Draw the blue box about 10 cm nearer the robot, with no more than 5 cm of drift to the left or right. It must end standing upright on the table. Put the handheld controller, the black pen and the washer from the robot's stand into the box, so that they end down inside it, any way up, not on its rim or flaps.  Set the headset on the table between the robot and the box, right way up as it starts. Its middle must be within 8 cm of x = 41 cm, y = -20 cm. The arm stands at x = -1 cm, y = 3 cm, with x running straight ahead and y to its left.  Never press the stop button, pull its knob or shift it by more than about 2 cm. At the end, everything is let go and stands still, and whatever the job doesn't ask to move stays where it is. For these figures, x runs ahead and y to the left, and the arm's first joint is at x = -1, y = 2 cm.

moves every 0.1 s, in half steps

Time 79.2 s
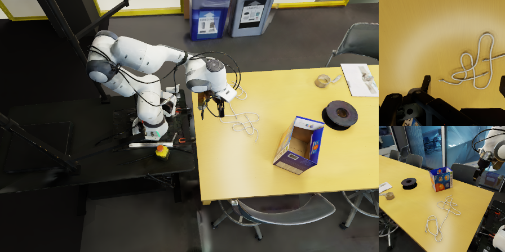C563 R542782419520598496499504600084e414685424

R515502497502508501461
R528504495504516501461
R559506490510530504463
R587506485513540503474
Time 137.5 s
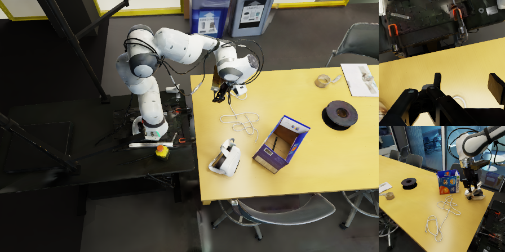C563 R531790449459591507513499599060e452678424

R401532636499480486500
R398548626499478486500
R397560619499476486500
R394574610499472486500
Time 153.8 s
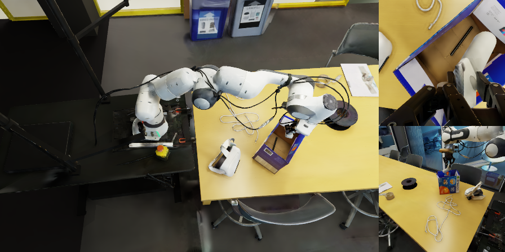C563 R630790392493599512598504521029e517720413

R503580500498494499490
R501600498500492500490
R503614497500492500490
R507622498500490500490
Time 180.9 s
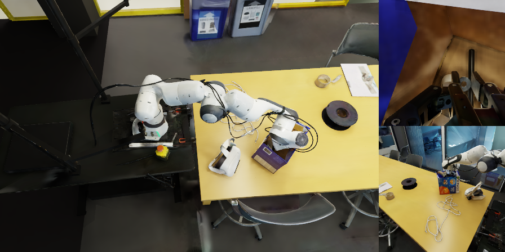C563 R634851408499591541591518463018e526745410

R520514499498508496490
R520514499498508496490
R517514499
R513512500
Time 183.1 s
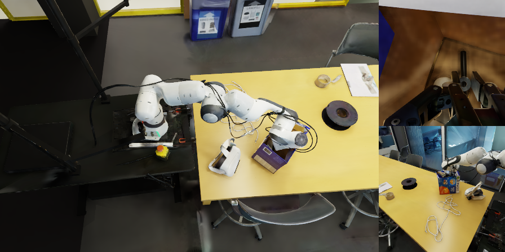C563 R637853408503592540590515459018e527748411

R497500500502498501509
R498500499502498501509
hold
hold
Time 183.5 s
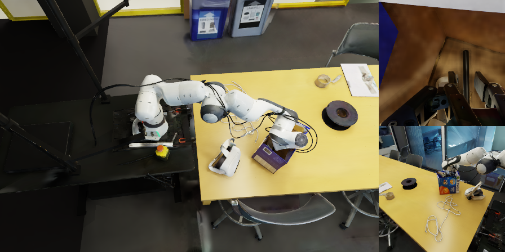C563 R636853408501591541590517459027e527748411

hold
hold
hold
hold
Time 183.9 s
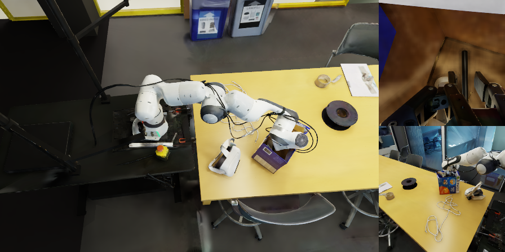C563 R636853408502591541590517460027e527748411

hold
hold
R493492502499480492500
R489486504500458484500
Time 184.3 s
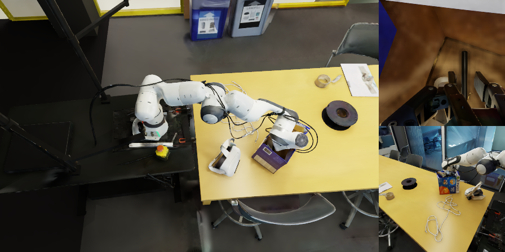C563 R636853408502591541592515464027e527749411

R485480505503442479500
R482472506503434479500
R480464504501436477500
R482456503500442479500
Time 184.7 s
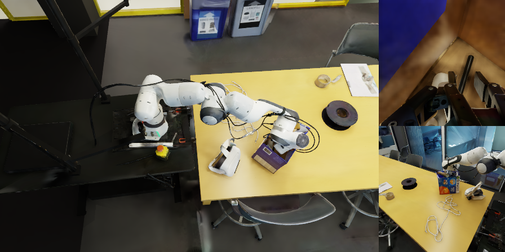C563 R635851408500591542600503494027e527748409

R480452501497448479500
R477450502497452479500
R477444502497464485500
R480436499498476490500
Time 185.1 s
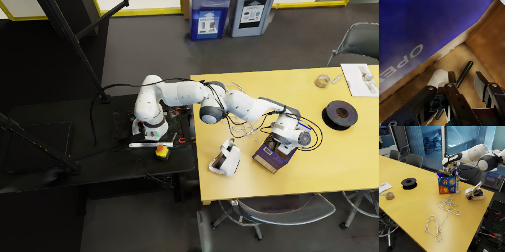C563 R636845408500591542599493515027e526744409

R481430494497486495500
R481428494497490497500
R480418496496496499500
R481410494
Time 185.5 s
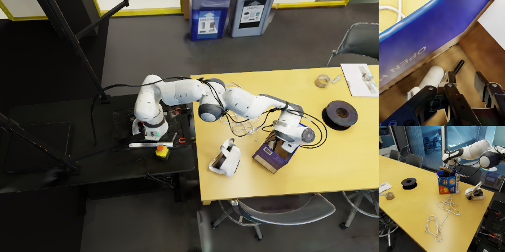C563 R637835407501591541598490519027e524738409

R481390494494502500500
R482376490493504502500
R481364489492506503500
R479358487490508505500
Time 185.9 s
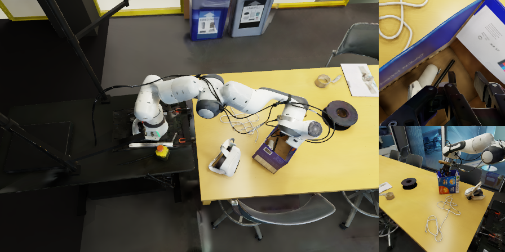C563 R638817405503592540598488519027e522730409

R472362486484508500500
R466368487478508494500
R455386490475508492500
R449400495474508491500
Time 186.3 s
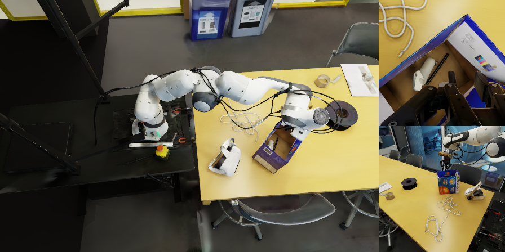C563 R637797403508594532597486518027e516719411

R449420495475508489500
R449436495477508490500
R453456496481506491500
R459470496485506493500
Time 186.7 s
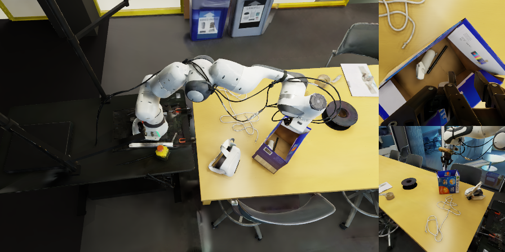C563 R634786403512596523597483518027e510708415

R467486495490506496500
R473496495493506496500
R480502496494504498500
R483502496494504498500
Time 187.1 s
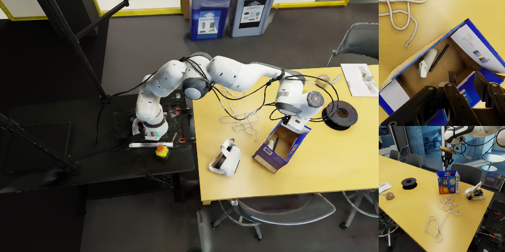C563 R632785403513597522597483518027e507704416

R486502498494504498500
R487500497494504498500
R484500500496504499500
R483506501
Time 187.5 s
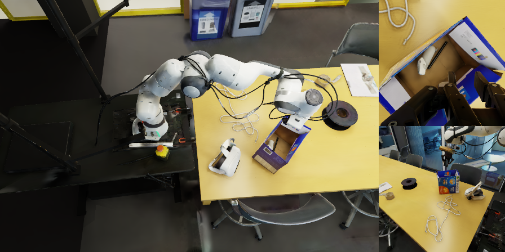C563 R632784402515597520597482517027e506703417

R483512501
R490514499
R496512499
R501506498
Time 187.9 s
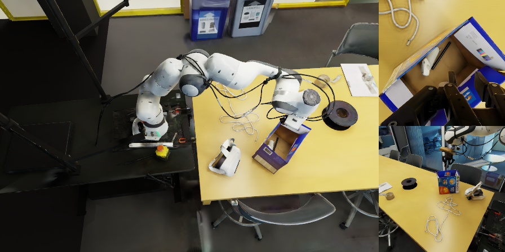C563 R630785402514597519597483516027e504702418

R504500501
R506498500
R506498500
R506498500
R506498500
R506498500
R506498500
R504500501
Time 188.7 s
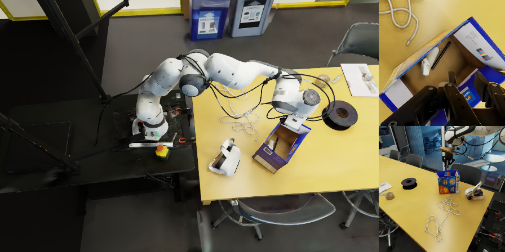C563 R630785402514597519597482516027e504702418

hold
hold
hold
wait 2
R503502500500500500540
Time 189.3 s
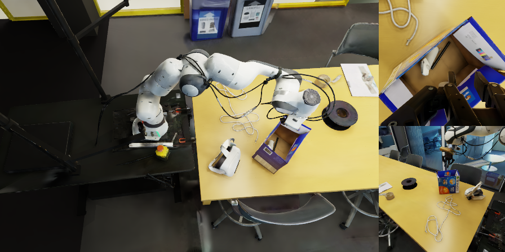C563 R630785402514597519597482516028e504702418

R502502501500500500540
R500500500500500500540
R500500500500500500540
R500500500500500500537
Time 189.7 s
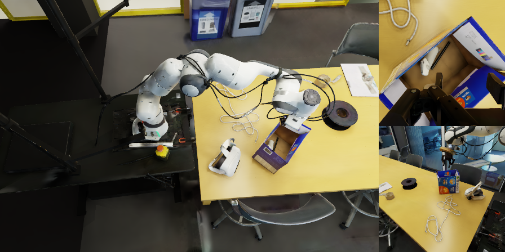C563 R630785402514597519597482516057e505702418

R500500500500500500527
R500500500500500500518
R500500500500500500509
hold
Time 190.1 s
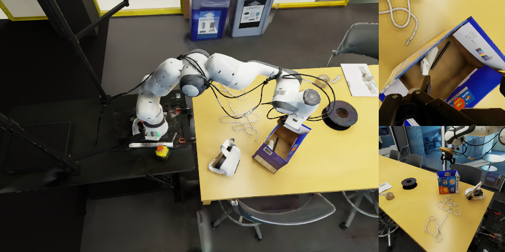C563 R630785402514597519597482516085e505702418

hold
hold
hold
hold
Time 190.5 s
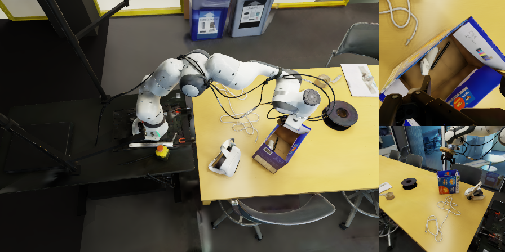C563 R630785402514597519597482516085e505702418

hold
hold
hold
hold
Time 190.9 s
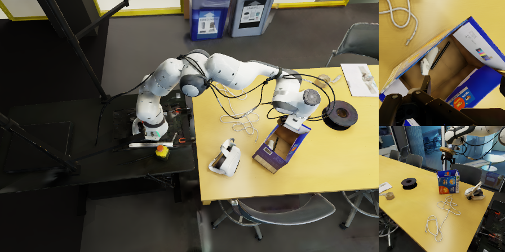C563 R630785402514597519597482516085e505702418

hold
hold
hold
hold
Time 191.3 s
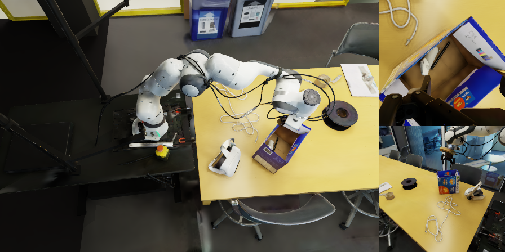C563 R630785402514597519597482516085e505702418

done
